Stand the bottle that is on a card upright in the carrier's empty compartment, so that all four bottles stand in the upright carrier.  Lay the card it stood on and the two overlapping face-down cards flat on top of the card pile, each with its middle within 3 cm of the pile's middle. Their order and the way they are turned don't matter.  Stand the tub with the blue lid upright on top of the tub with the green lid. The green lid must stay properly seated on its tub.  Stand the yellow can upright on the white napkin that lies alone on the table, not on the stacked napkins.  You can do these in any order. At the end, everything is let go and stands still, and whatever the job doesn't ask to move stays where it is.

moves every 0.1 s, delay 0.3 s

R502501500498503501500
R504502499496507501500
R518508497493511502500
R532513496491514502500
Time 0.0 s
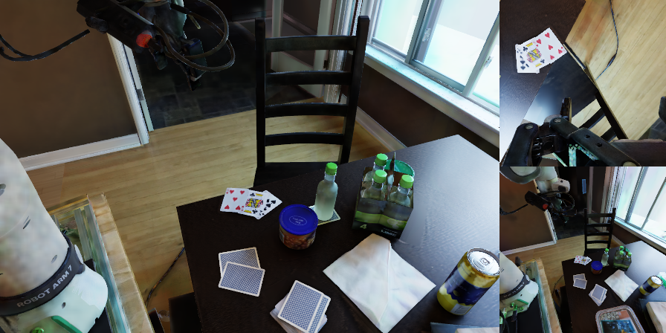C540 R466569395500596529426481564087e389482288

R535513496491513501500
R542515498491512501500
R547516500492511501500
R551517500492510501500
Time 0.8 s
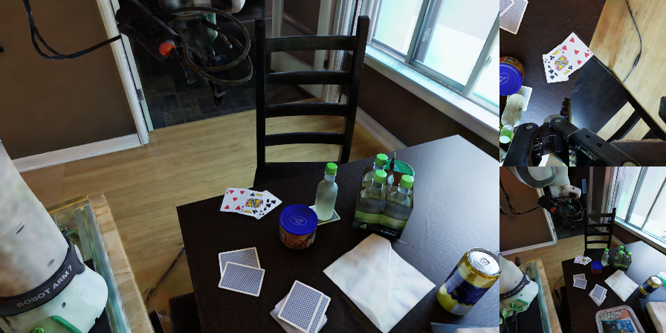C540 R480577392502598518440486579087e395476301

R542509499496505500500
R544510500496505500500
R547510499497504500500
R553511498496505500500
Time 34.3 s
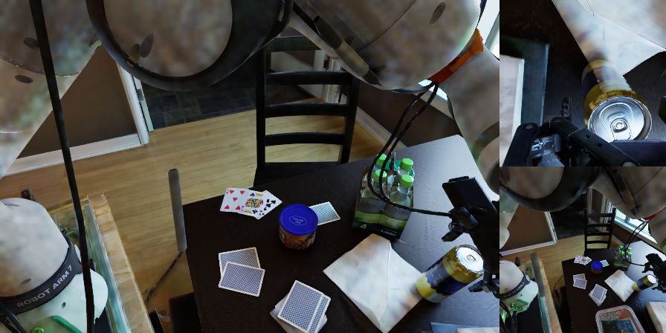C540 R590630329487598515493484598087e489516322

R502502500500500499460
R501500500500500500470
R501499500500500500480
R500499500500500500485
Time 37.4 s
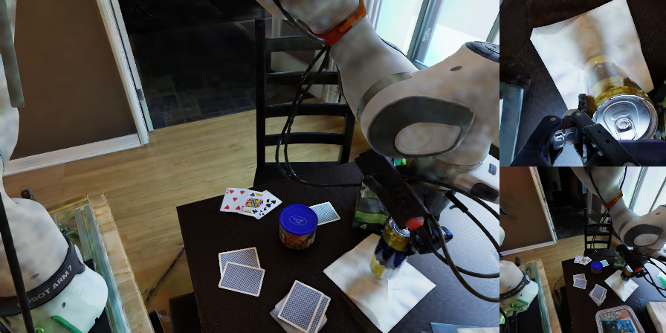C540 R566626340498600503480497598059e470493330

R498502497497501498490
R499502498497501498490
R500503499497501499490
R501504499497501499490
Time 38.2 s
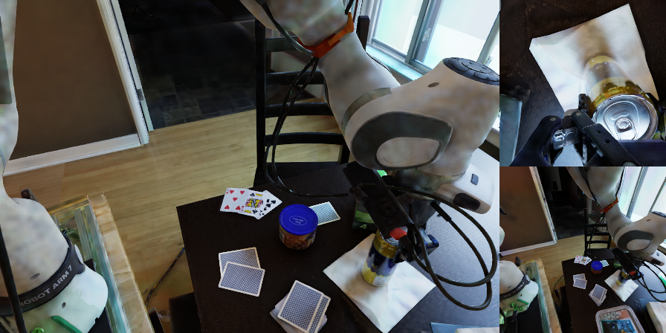C540 R563630339499600502480498598059e471493331

R504499500
R504498500
R504498500
R504497500
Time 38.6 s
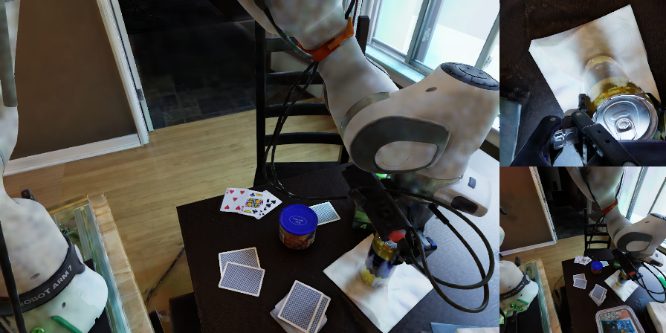C540 R563631339498600502480498598059e471493331

R503497500
R503498500
R502498500
R502498499
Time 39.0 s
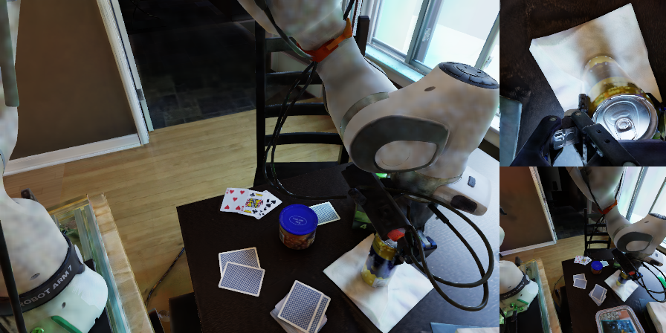C540 R563631339499600501481499598059e471493331

R501498499
hold
hold
hold
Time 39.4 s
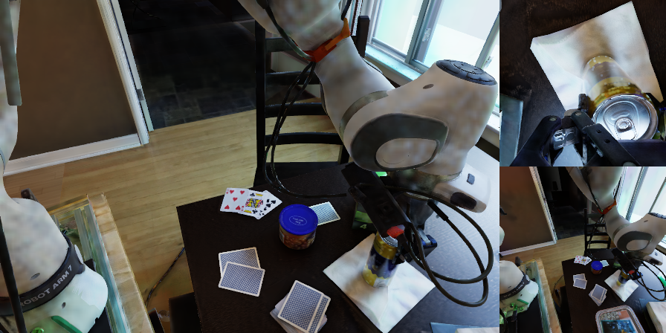C540 R564631340500600500481500598059e471493331

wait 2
R499500500500500500522
R499500500501500500522
R499500500500500500522
R498501500500500500513
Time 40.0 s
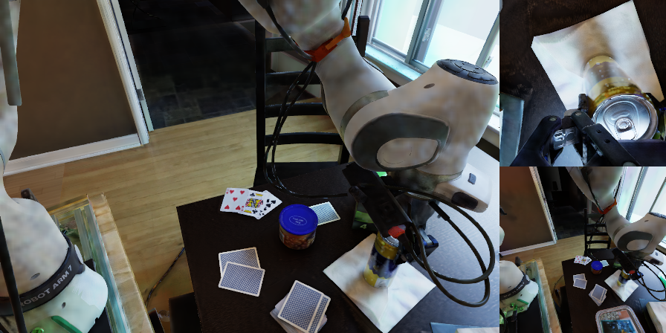C540 R564631339500600500481500598059e471493331

R497502500
R497503500
R497503500
R497503500
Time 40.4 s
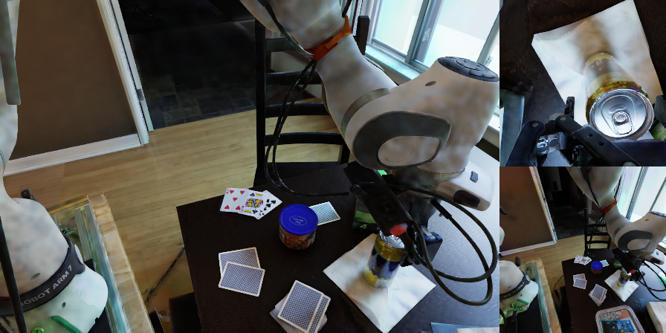C540 R565630339500600500481500598080e471493331

R497503500
R497503500
R498502500
hold
R500489501
R501478501
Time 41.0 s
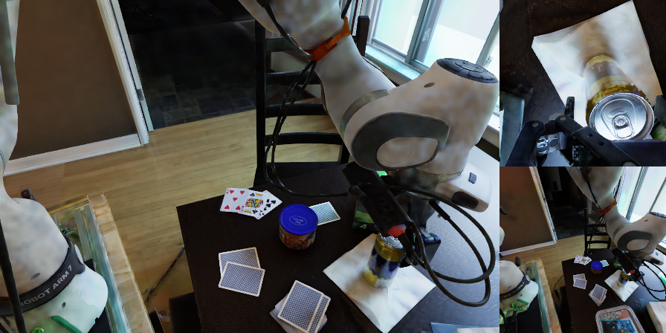C540 R564631339500600500481500598080e471493331

R499459506
R495444511
R489447523500499501490
R485456533500499501490
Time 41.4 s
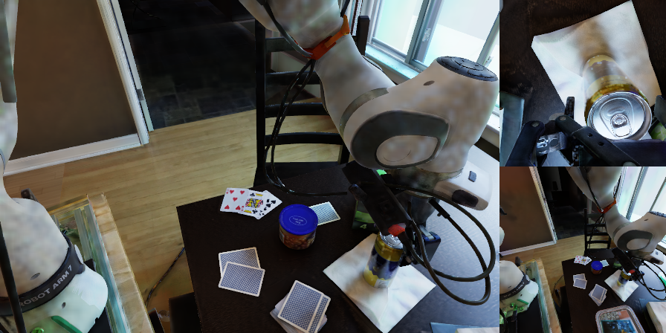C540 R564629340500600500481500598080e470492331

R481469537500499501493
R479487540
R477500540500499501500
R477507541
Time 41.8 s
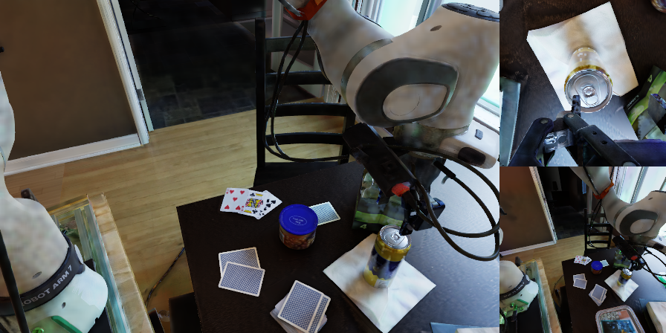C540 R563614348501600500480500598070e463487332

R484506528
R486511526500499500500
R488516526
R486522530500498499500
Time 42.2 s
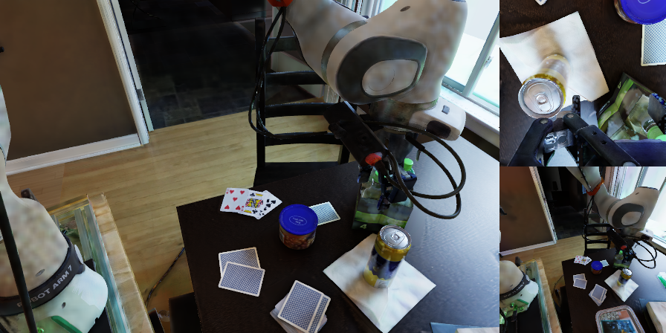C540 R557615360499600500479500598070e460486334

R486530532
R486536532
R487540530500498499500
R493530520
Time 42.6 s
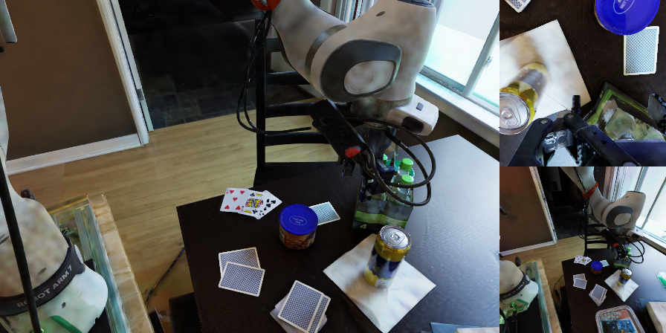C540 R551619369499600500477500597070e460487337

R494532518
R494533517500499499500
R492538520
R494531517
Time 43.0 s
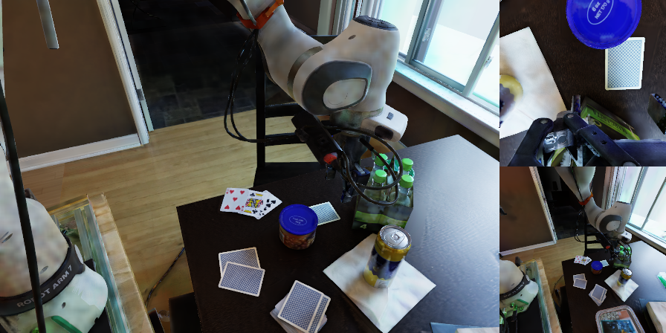C540 R547628376499600500475500597070e462489341

R495532515500499499500
R497529512
R499528511
R499526510501499499500
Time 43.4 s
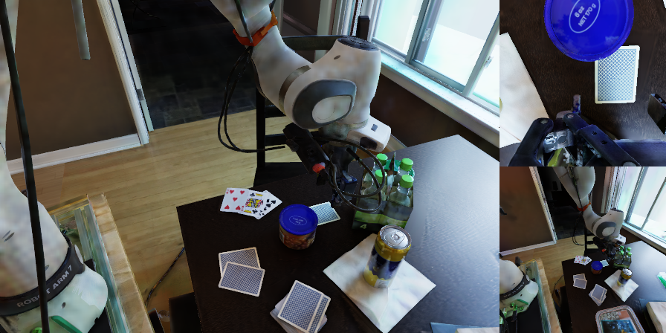C540 R543638381499600499473500596070e465493345

R501522509
R502519508
R504516507
R505514506
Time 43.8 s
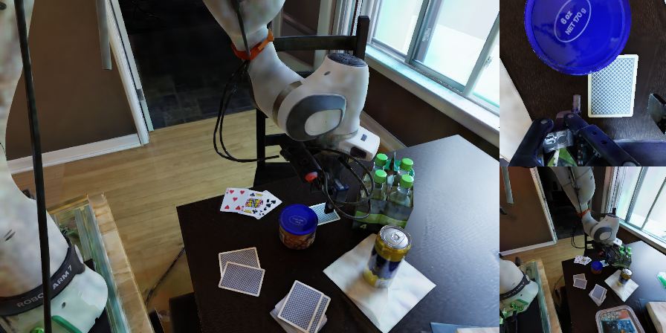C540 R541645383499600499472501596070e468497348

R506513507
R506513507
R506513508
R507512507
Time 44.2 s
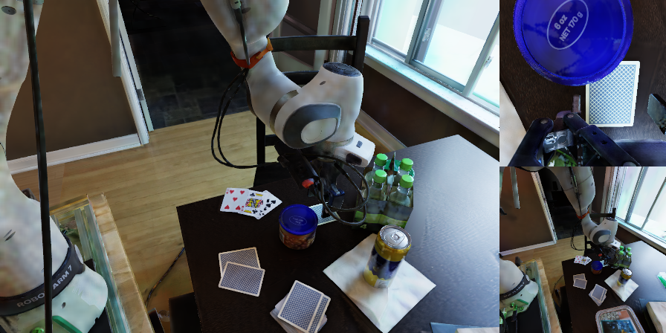C540 R540649383499600499471501596070e469499349

R507509507
R508507507
R508505507
R508504507
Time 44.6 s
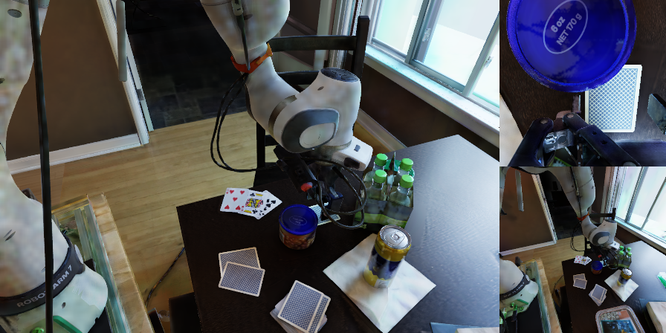C540 R540651383499600499471501596070e470500350

R507504507
R507504507
R506504506
R504503504
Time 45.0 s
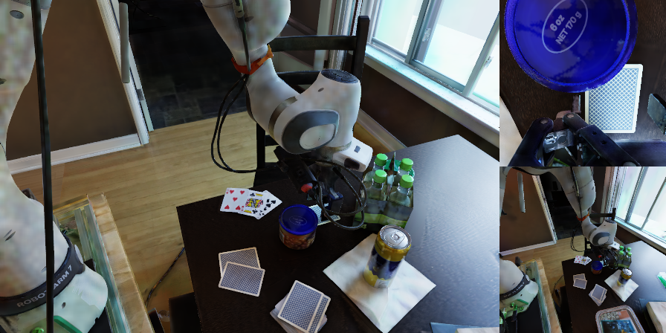C540 R540652383499600499471501596070e471501350

R502502502
hold
hold
hold
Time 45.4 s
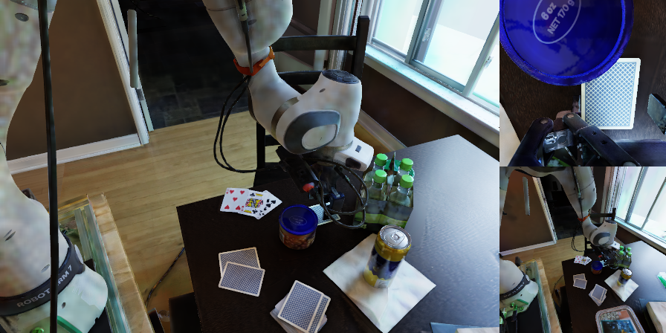C540 R541653385500600499471501596070e471502351

hold
hold
hold
hold
hold
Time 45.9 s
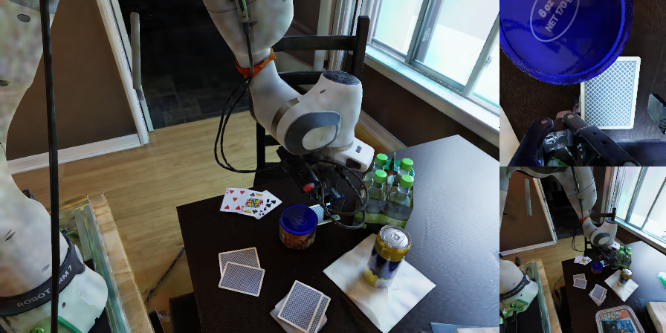C540 R542653385500600500472500596070e472502351

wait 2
R500503499
R501507499
R501510499
R502512499
R502514499
R502514500
R503514500
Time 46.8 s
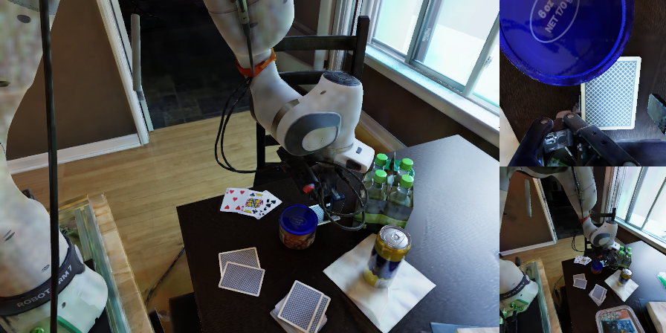C540 R542654385500600500473500596070e472503351

R503512501
R503511501
R503509501
R503507501
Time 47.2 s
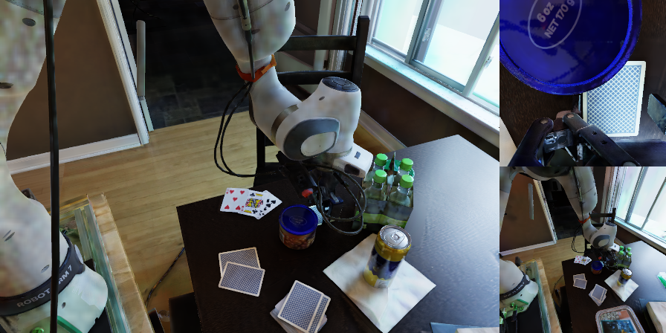C540 R541656384500600500473500596070e473504351

R503506501
R504505501
R503504501
R502503501
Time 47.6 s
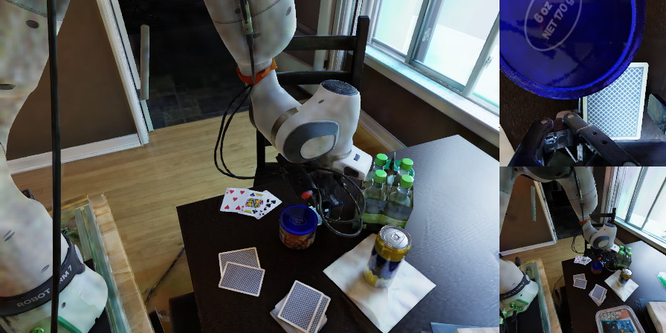C540 R541658384500600500473500596070e474505351

R501502500
hold
R500500500500500501483
R500499500500500501483
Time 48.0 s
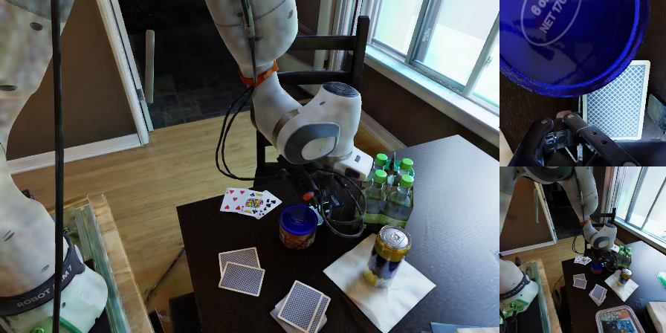C540 R542659385500600500472500596070e474506352

R499500499500500501486
R497502497500500501493
R497502497500500501493
R497502497499500501493
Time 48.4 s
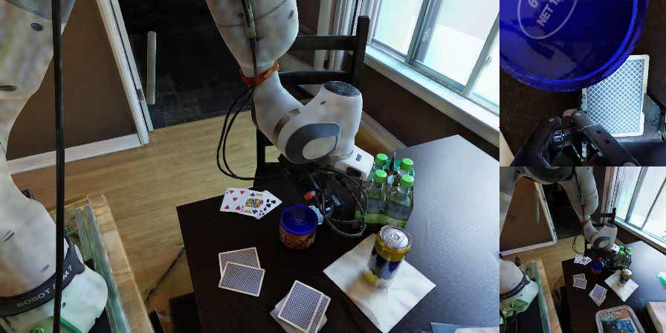C540 R543658385500600500472500596060e475506352

R497502497
R497502497
R497502497
R497502497
R497502497
R497502497
R497502497
R497502497
R497502497
R497502497
R497501497
R497501497
R498501497
R498501497
R498501497
R498501498
R498501498
R498490498
R498479498
R498459496
R498439496
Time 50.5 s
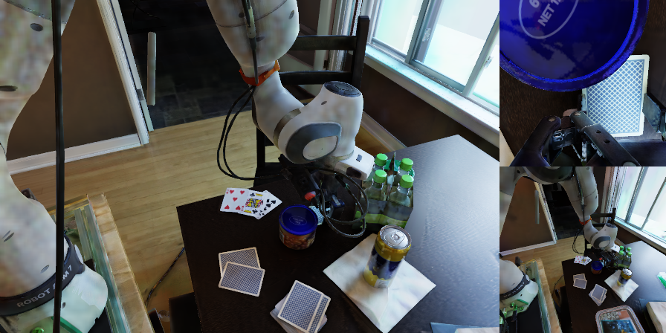C540 R543658385499600500472499596060e475506351

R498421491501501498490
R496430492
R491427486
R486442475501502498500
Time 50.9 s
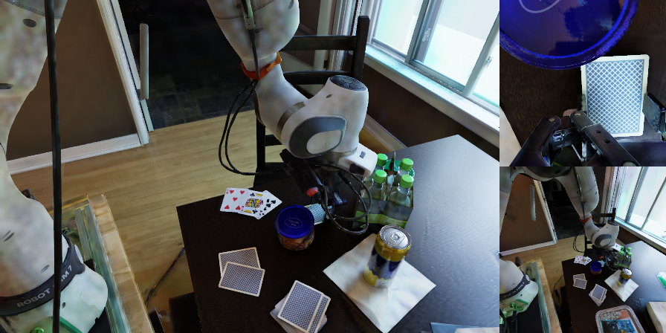C540 R543653384497600499473500596060e473503350

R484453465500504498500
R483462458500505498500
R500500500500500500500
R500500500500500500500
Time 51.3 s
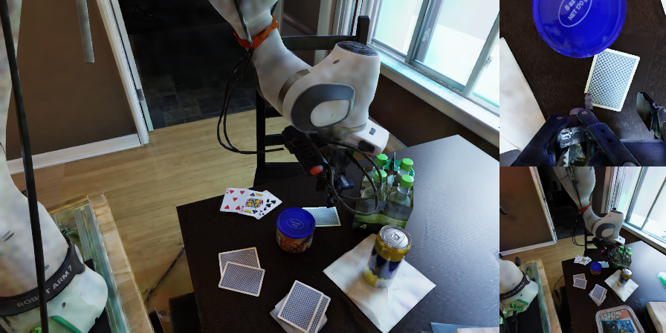C540 R542637379497600500475500597050e465493345

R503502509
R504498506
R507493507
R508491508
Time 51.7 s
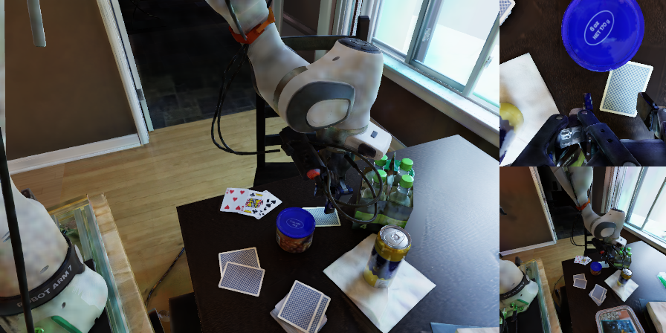C540 R539635373496600499477500597050e462490342

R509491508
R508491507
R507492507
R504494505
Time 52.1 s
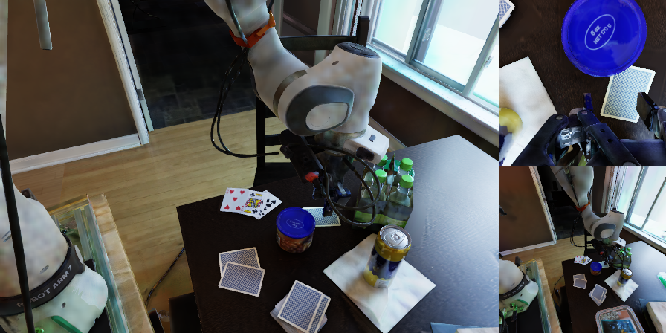C540 R539636373495600498477501597050e463490342

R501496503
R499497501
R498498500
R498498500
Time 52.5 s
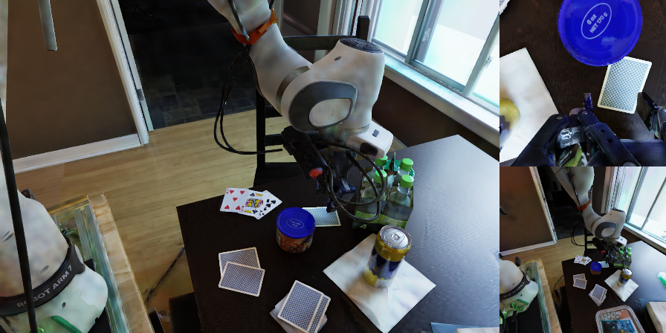C540 R541635374497600499477500597050e463490342

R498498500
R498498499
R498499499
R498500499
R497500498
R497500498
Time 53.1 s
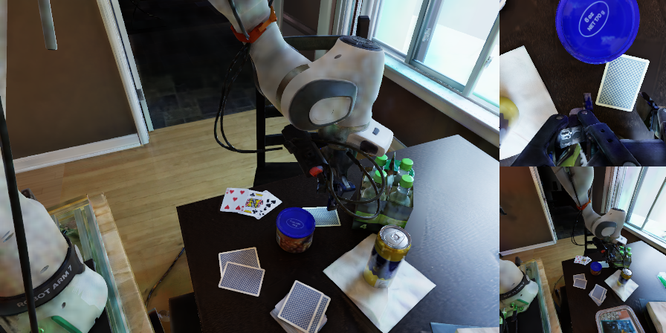C540 R542634375497600499477500597050e463490342

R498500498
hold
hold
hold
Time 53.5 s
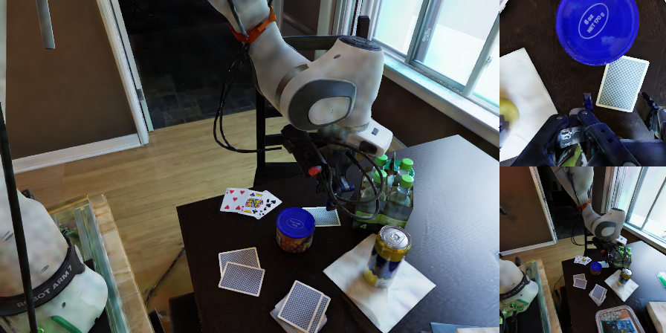C540 R541634375497600499478500597050e463490342

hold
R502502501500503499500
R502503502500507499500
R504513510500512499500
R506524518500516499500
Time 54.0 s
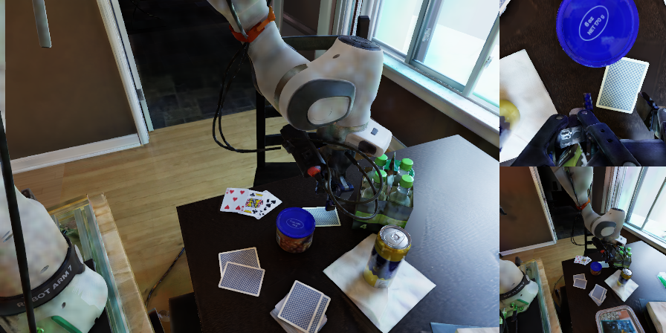C540 R541634374497600499478500598050e462490342

R506524516500513499500
R507531517500511499521
R510533515500509499521
R512533514500508500518
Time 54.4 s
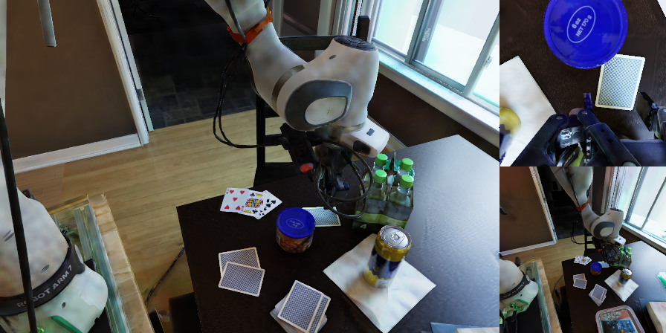C540 R540636377498600499490500600050e463491344

R513531513500506500508
R513527512500505500500
R512524510501504500500
R511521508
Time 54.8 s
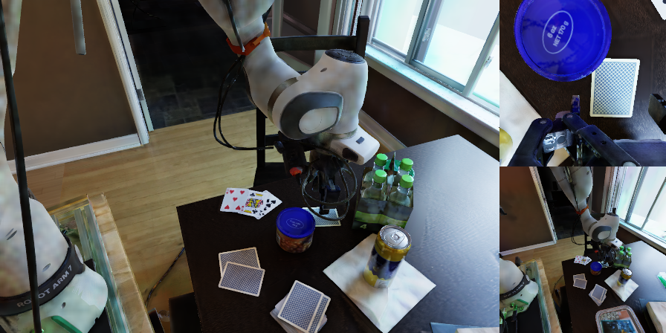C540 R540643380499600499497501600071e465494348

R510520506
R510519506
R509519506
R509520506
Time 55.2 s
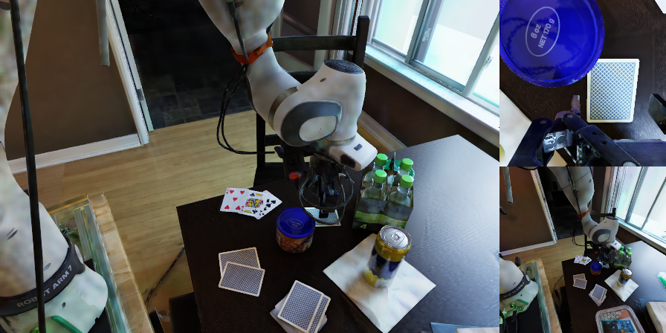C540 R541647381499600499500501600071e468497350

R508517506
R508514507
R508512507
R508510507
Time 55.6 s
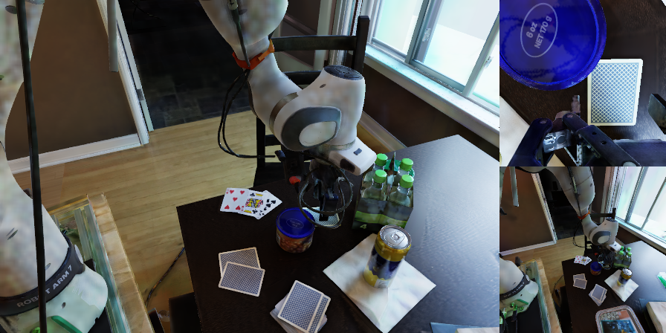C540 R541649381500600499500501600071e469499350

R507509507
R507510506
R505509505
R504507504
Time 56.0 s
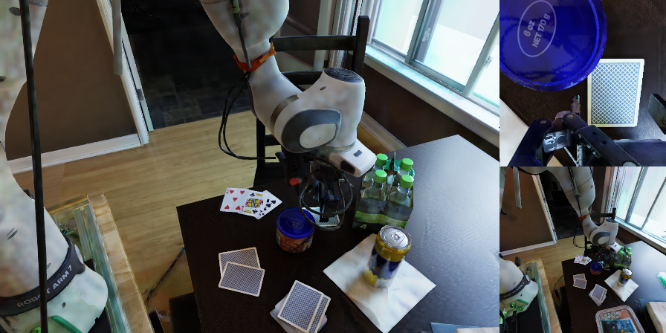C540 R541650382500600499501501600071e470500351

R502504502
hold
hold
R499497499
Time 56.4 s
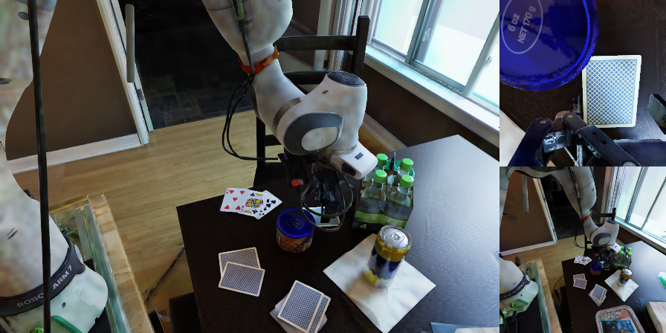C540 R543653383499600500502500600071e471502352

R499497498
R498498498
R498498498
R498498498
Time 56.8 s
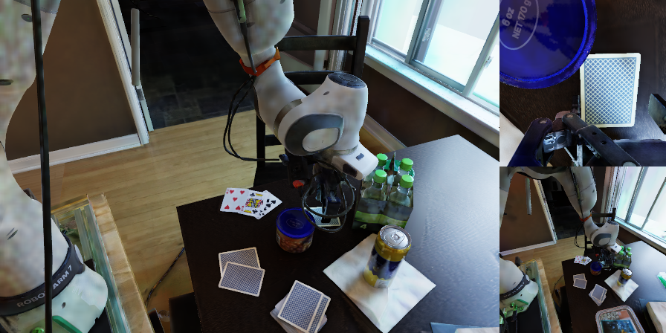C540 R543653383499600500501500600071e471503352

R498498498
R498498498
R498498498
R498502498
R498506498
R498509498
R498511498
R499513498
R499515499
R500515499
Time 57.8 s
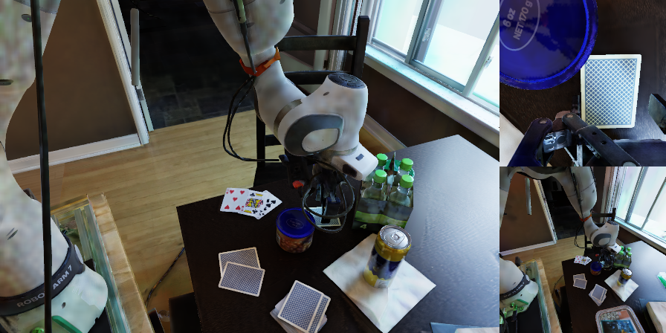C540 R543654383499600500501500600071e471503352

R502514500
R503513501
R504511502
R504510502
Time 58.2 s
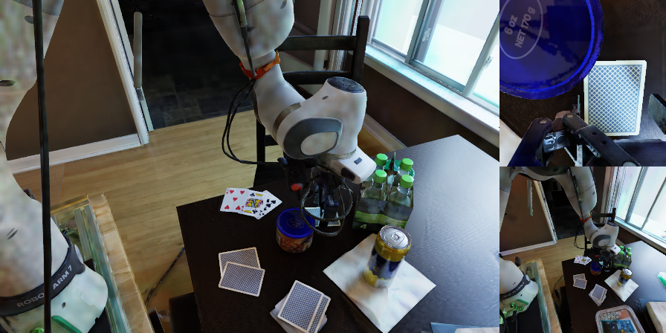C540 R542656382498600499501501600071e472504353

R505508503
R505508503
R505507503
R505507503
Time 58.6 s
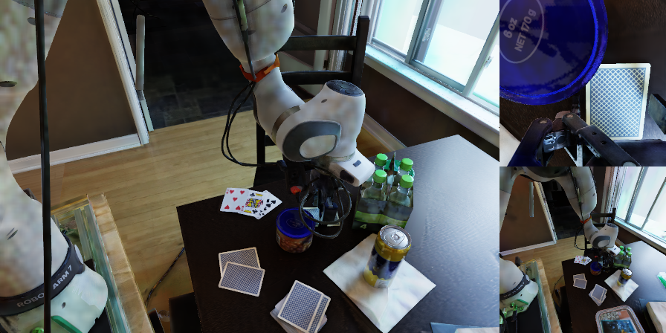C540 R541657382498600499501501600071e472505353

R504507503
R504505502
R503503502501499500482
R502501501500499500482
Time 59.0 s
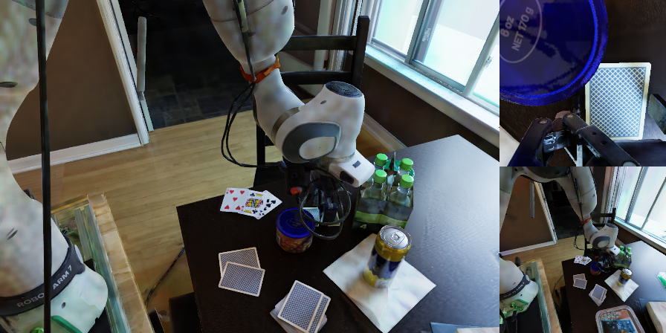C540 R542658382499600500501500600071e473505353

R501500500500500500485
R499502498499500500494
R498502498499500500494
R498502498499500500494
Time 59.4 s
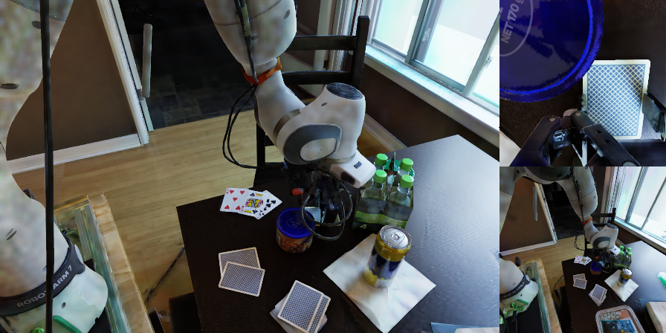C540 R543658383499600501500499600059e474506353

R498502498
R498502498
R498502498
R498502498
R498502498
R498502498
R498502498
R498502498
R498502498
R498502498
R498502498
R498502498
R498502498
R498502498
R498502498
R498502498
R498502498
R499498501
R499494504
R499486511
R499479518
R498467522
R499456523
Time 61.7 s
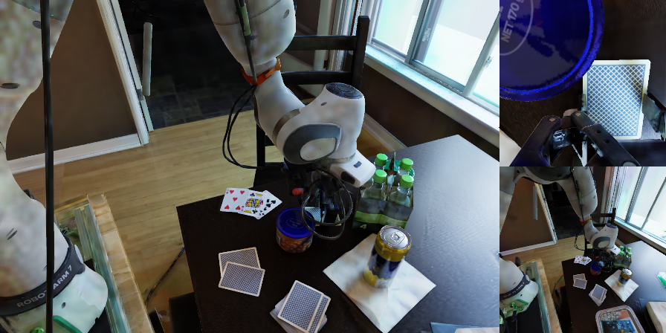C540 R543658383500600500500500600059e473506354

R501446516
R501440508
R497433490501503501490
R492429475501504501490
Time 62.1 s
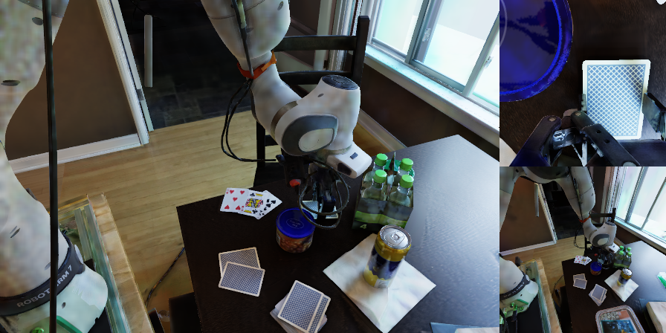C540 R542654389500600500499500600059e470504355

R485440461500504500490
R480451454500504500490
R476463451501503501490
R479472463
